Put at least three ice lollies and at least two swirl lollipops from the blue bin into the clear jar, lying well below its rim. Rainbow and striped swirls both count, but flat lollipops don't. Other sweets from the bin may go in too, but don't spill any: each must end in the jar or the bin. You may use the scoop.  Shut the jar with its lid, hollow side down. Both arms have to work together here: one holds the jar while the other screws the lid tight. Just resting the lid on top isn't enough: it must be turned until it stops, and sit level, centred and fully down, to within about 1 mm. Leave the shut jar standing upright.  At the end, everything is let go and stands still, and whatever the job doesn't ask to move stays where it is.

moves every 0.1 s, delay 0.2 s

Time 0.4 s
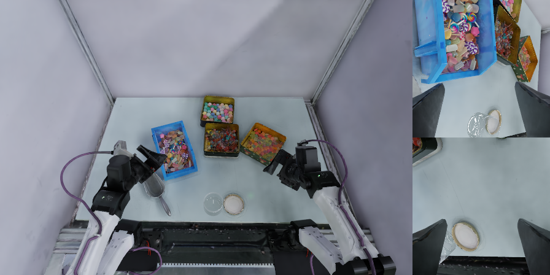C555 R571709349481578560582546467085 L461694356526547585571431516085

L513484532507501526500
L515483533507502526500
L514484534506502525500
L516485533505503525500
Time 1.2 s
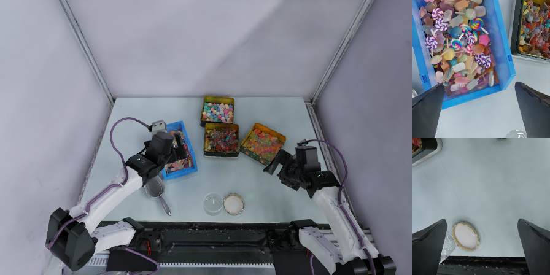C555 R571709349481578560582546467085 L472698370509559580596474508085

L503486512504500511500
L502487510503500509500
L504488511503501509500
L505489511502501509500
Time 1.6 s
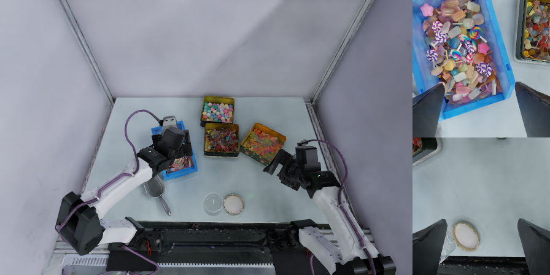C555 R571709349481578560582546467085 L475698374503560580599488505085

L504489510502501508500
L505489509502501508500
L504489508502500507500
L502488507502500505500
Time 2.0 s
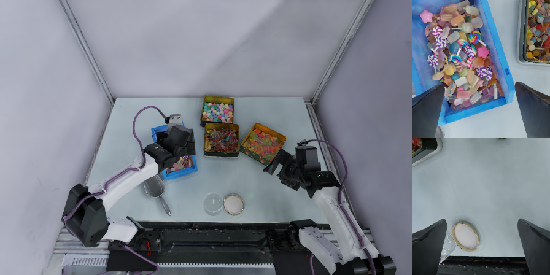C555 R571709349481578560582546467085 L477699376500561579600495503085

L501488505503500503500
L499487504503499502500
L499487504503499501500
L499487504503499501500
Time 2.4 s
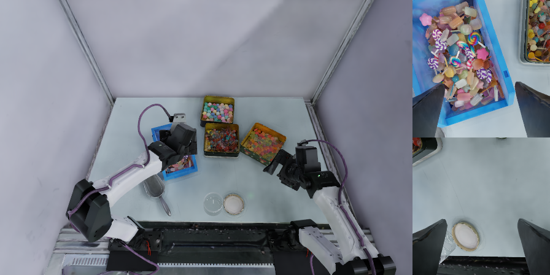C555 R571709349481578560582546467085 L478700377499561579600499502085

L500487504503499501500
L500488503503499501500
L500493501
L499498500
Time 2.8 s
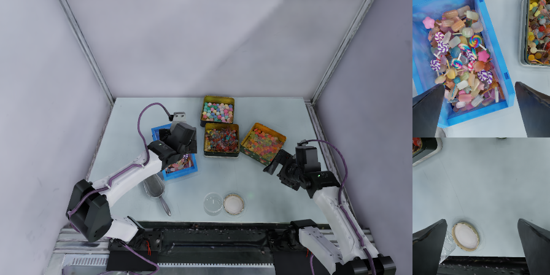C555 R571709349481578560582546467085 L477698378498560580600500503085

hold
hold
hold
hold
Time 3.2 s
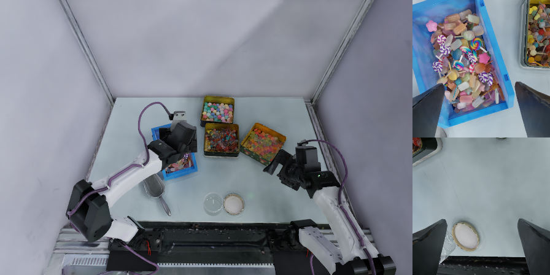C555 R571709349481578560582546467085 L477697378497559581600501503085

L498509508493498496460
L495518515486496493460
L494527521479494490460
L493535521475493488467
L499528508480496490472
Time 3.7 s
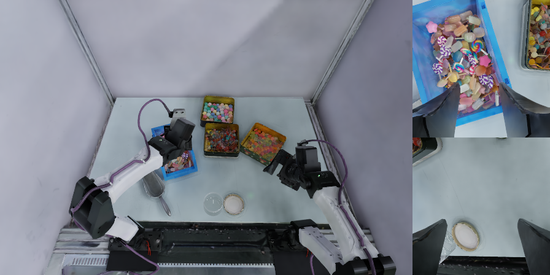C555 R571709349481578560582546467085 L476698383495565576600499507042

L502526504481497489485
L503522502482497489500
L502519507483496488500
L499518504486496491500
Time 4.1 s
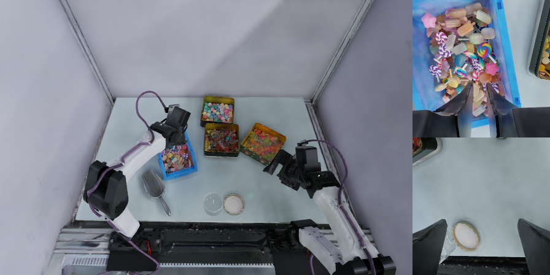C555 R571709349481578560582546467085 L474705387496578563599494513014

L500517499487497492500
L503514497489498492500
L503511501490498492500
L500512502490497493500
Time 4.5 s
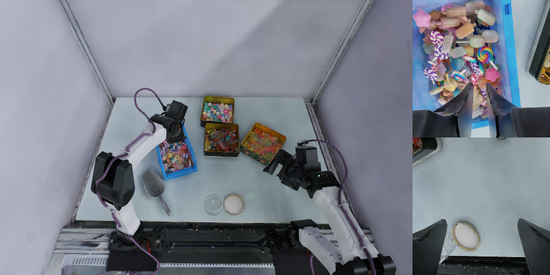C555 R571709349481578560582546467085 L473709390498584554598491517014

L500513501490497493500
L501512501490497493500
L501512500490497494500
L501509499492497494500
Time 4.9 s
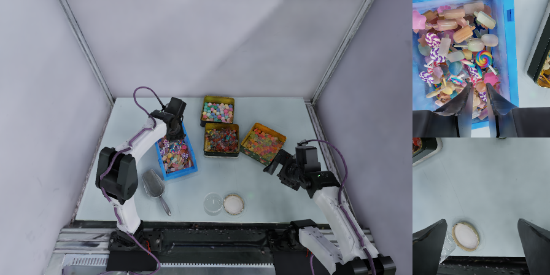C555 R571709349481578560582546467085 L473711392500587549597489520014

L502507497494498495500
L502505495495498496500
L502504496496498496500
L502503497497498496500
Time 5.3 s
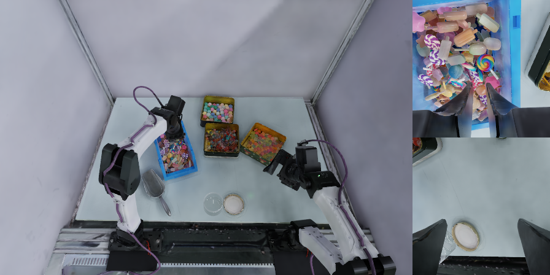C555 R571709349481578560582546467085 L472712393500589545597489522014

L502504497497499496500
L501504497497499497500
L501504497498499498500
L501503498
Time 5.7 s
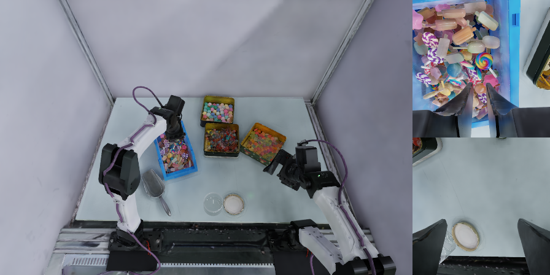C555 R571709349481578560582546467085 L473712393502590544596487523014

L501502499
hold
hold
L499502499
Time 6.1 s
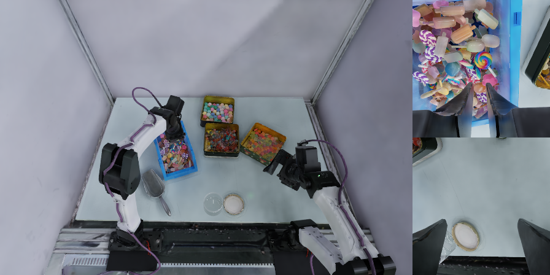C555 R571709349481578560582546467085 L473713392503590543596486524014

hold
hold
hold
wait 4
L501498501
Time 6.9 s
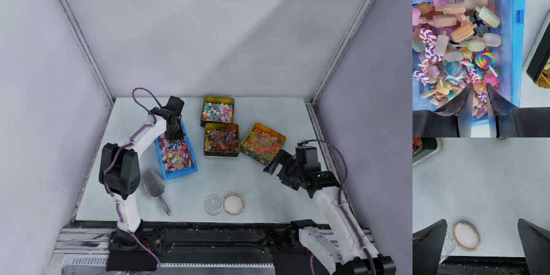C555 R571709349481578560582546467085 L473714392502591542596486524014

L501498501
L501498501
L501498501
L501498501
hold
L501506501
L501511501
L501514500
L502514501
L502512502
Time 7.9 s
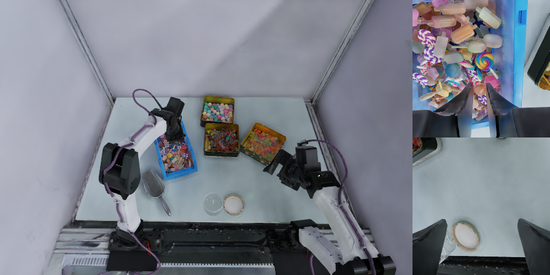C555 R571709349481578560582546467085 L473715392503591542596486524014

L502511503
L502509502
L502509502
L502511501
